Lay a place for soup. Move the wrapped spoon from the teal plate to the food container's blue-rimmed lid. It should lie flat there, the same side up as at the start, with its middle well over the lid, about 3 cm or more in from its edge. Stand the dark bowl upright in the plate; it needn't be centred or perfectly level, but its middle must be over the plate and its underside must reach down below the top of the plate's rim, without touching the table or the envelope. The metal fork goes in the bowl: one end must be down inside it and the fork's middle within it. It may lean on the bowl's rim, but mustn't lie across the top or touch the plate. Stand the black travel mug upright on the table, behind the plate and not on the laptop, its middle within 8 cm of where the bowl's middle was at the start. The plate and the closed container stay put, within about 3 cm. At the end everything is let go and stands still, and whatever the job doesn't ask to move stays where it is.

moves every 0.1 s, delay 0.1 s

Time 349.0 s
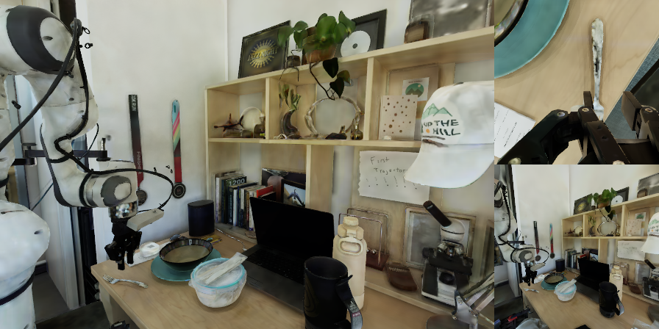C507 R400607442500600499474499403035e396457366

R501540504
R501543505
R499542506
R498534508
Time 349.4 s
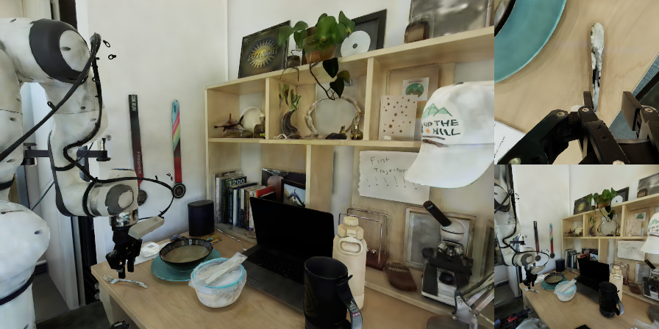C507 R401616440500600498476498403035e399459373

R497527509
R497518509
R496512508
R497508507
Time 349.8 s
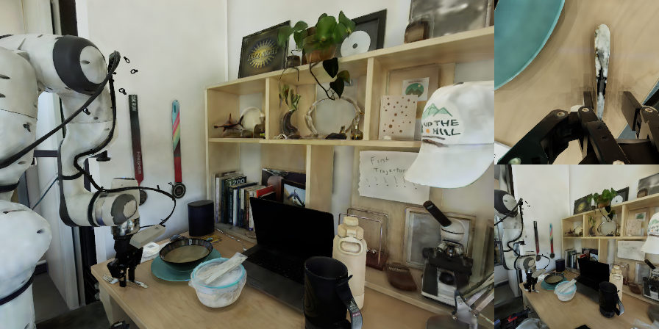C507 R401622441500600497476497403035e402462379

R497506507503500499500
R497505506503500499500
R497505506
R497505504502500500465
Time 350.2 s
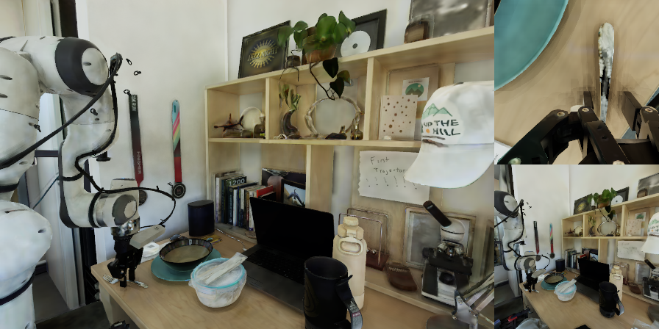C507 R401622442501600499476499403035e402462380

R498504502501500500465
R500503501501500500468
R501501501500500500479
R500501499500500500489
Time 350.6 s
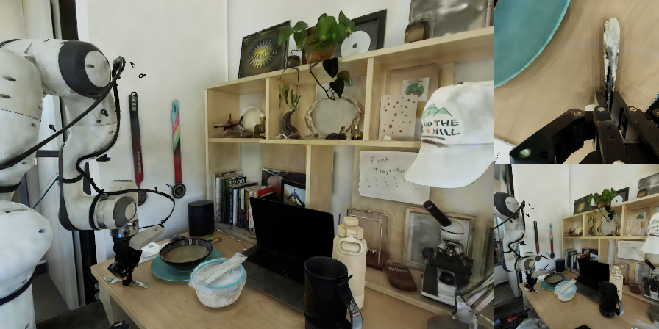C507 R400623443501600500476500403008e403463381

R500498498500500500492
R500498499500500500492
R500498498500500500492
R500498498
R500498498
R500498498
R500498498
R500489498
R500480498
R500462499
R502447497
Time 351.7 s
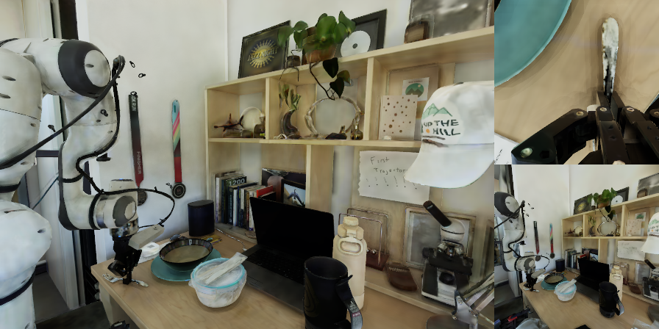C507 R400621444500600501475501403007e401461378

R508435497
R513429498
R517436499
R517445501
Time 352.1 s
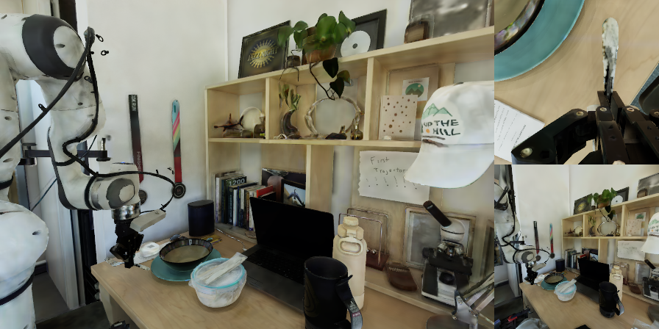C507 R403604446501600501475502403007e396457366

R511464499
R505479497498498502492
R500490495497498503492
R498495495497499503492
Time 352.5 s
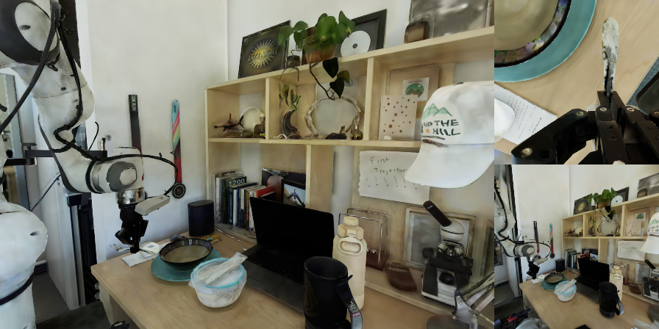C507 R406597447503600502475503403007e393455358

R498495495498499503492
R498495496498499503492
R499495497
R499495498
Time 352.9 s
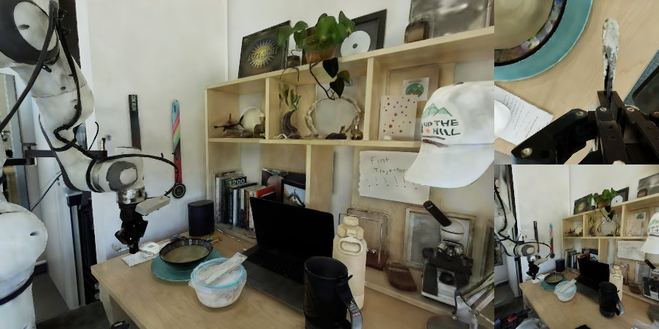C507 R406596446500600500476500403007e393455357

R500496499
R499498499
hold
hold
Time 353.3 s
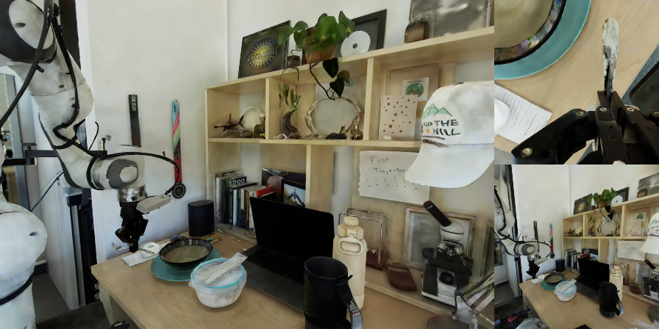C507 R406595446500600500476500403007e393455356

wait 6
R511501504499502498493
R521500509499505496493
R534500515498507494493
R543500521497509492493
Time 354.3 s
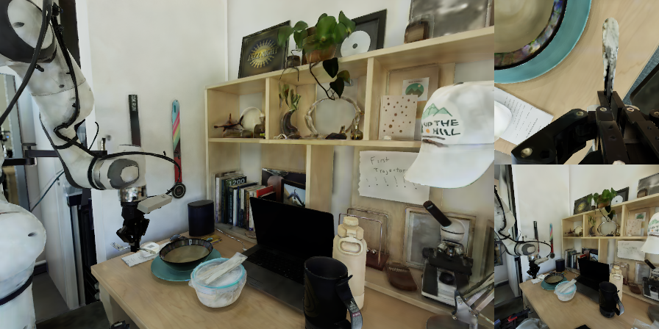C507 R409595447502600500473500404007e393455357

R544501523496509493493
R546503525495510493493
R547504526495510493493
R549504527495511492493
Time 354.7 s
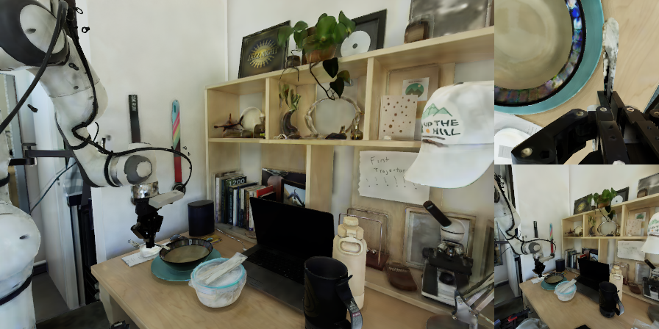C507 R422593451508600497465500406007e397456362

R550505528495511492493
R551505528495511492493
R551505528495511491493
R551510528495511490493
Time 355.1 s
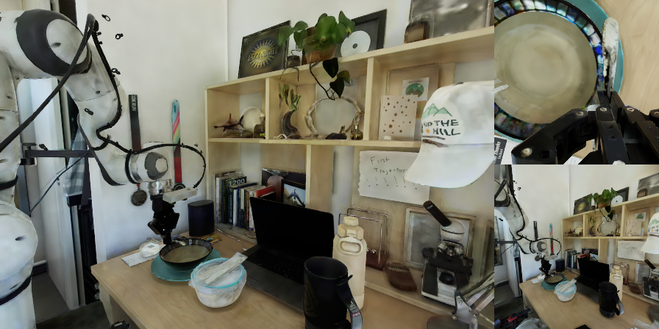C507 R435593457514599492455499411007e403458369

R551515527495512490493
R546518525495511490493
R538528521494508489493
R530535518494505489493
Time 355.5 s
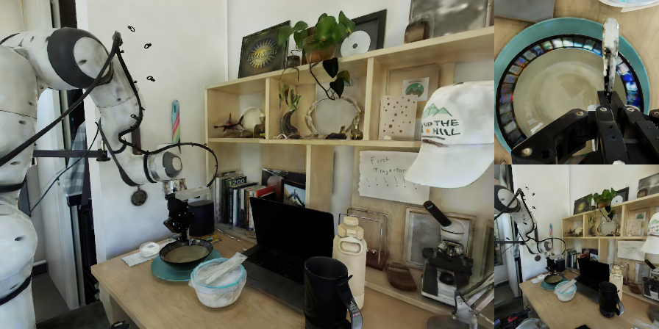C507 R447595462521597486446499416007e409462377

R521536515494503490493
R514535512494501491493
R511530510495501491493
R510526508496500492493
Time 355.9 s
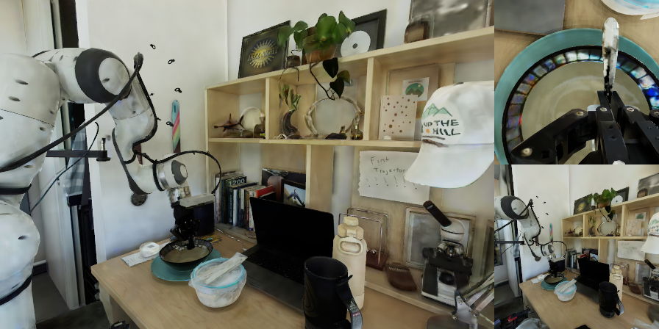C507 R450604464526595481444498417007e414467385

R509522507497500492493
R509519506497500493493
R509514505498500493493
R508513505498500494493
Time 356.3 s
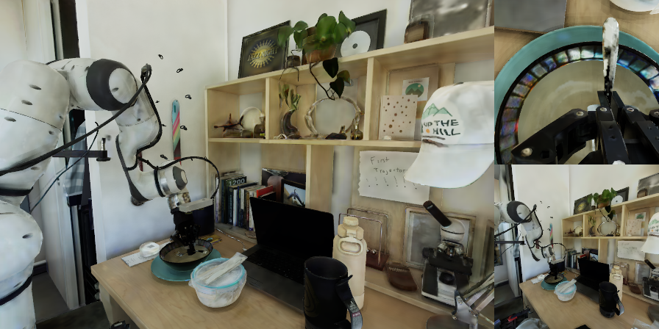C507 R451608465529593479444498417007e415470389

R508513505499500495493
R508514504499500495493
R508515504499500495493
R508514505499500495493
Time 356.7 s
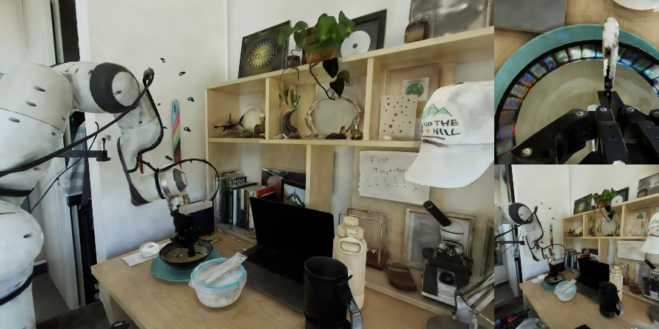C507 R451610465529593478444498417007e415471390

R507511505500499495493
R507509506500499496493
R507507506500499496493
R507507506500499496493
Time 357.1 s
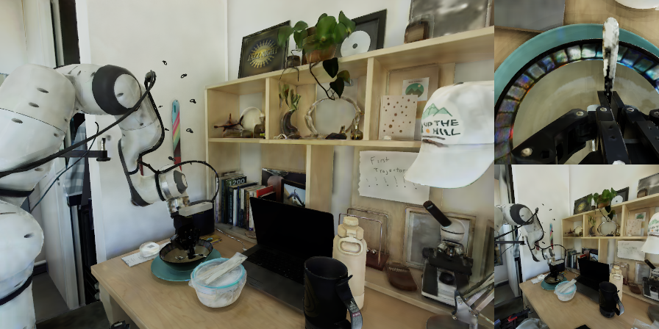C507 R451611465530593477444498417007e415472392

R507507505500499496493
R505507505500500496493
R503506504
R502503503
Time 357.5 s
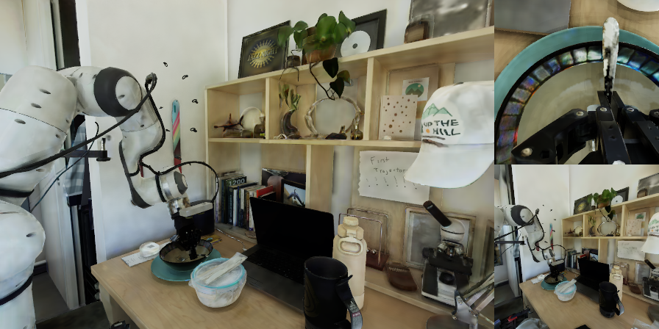C507 R452613466533592477444499417007e415473393

hold
hold
R500498499
R499498499
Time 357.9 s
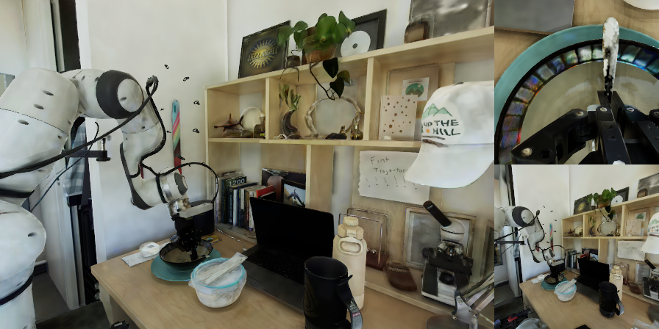C507 R453613466534591477444500417007e415474394

R499499499
R499499499
R499499499
R499499499
R499499499
R499499499
R499499499
R499499499
R499499499
R499499499
R499499499
R499499499
R499499498
R499500498
R499500499500500501519
R499500499500500501519
R500500500500500501518
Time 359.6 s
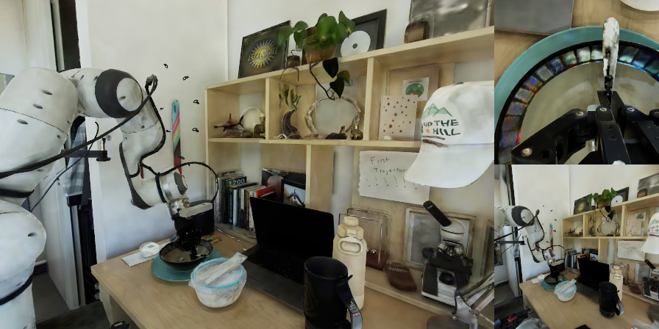C507 R453613466534591477444500417017e415473393

R500501500500500501509
hold
hold
hold
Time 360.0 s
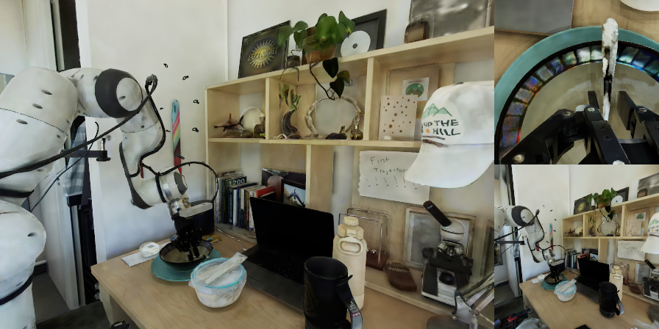C507 R453613466534591477444500417026e415473393

hold
hold
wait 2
R498488501
R497476502
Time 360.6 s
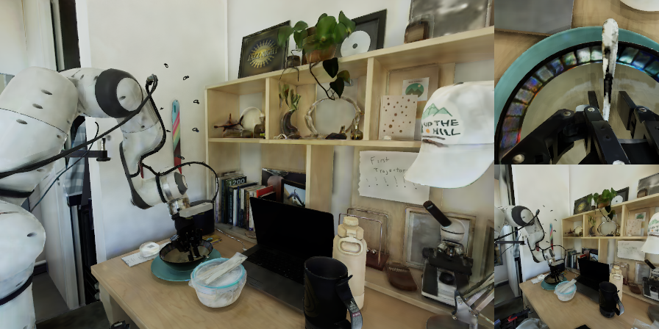C507 R453613466533591477444500417026e415473392

R499453500
R501434496
R514427481500503501516
R524428468501505502516
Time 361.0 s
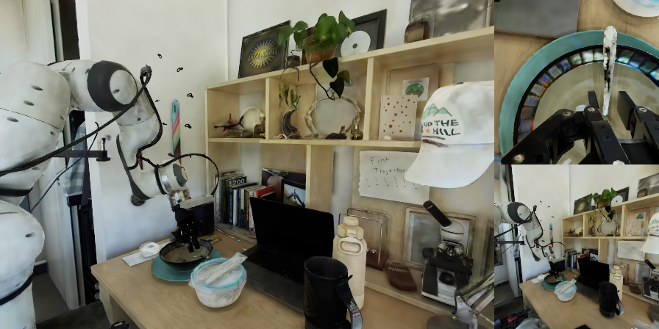C507 R453600468532592480444501417029e413468386

R532446458502506503513
R534463453501506503500
R532476454501506503500
R521487466501505503500
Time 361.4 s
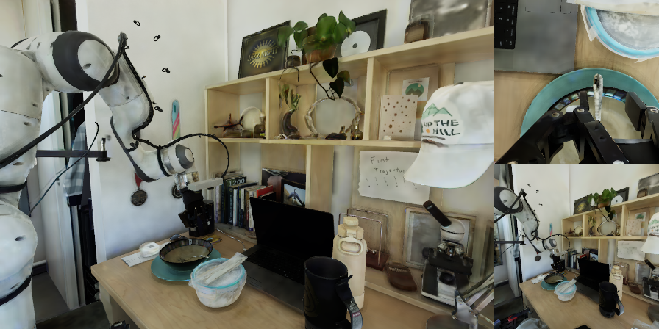C507 R465585457529594480440502420042e411462375

R520489471502504503500
R522489472503504503500
R527488470504504504500
R523489475503504503500
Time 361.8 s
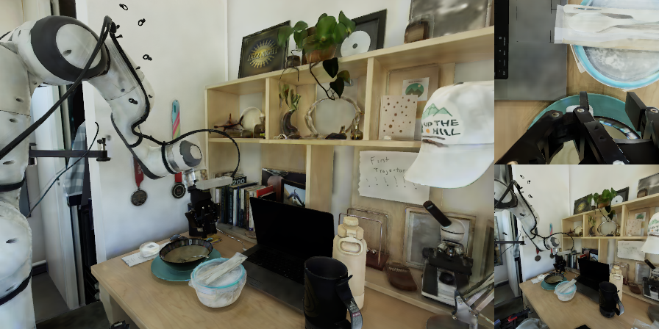C507 R472583449525595481436501423042e410459369

R524488474504504503500
R525487474504504503500
R528487471504504503500
R523488476503503503500
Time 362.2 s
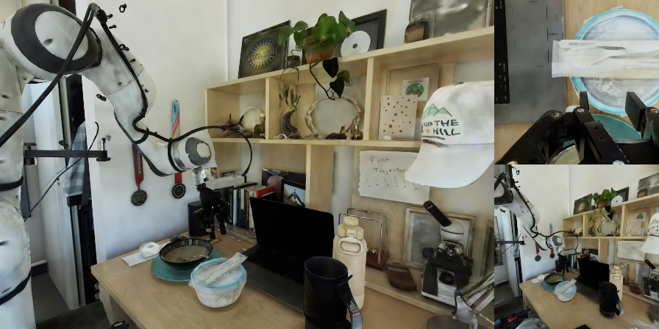C507 R481580441522596482433502426042e410458365

R524488475504504503500
R524488475504504503500
R528487472504504503500
R523489477504503503500
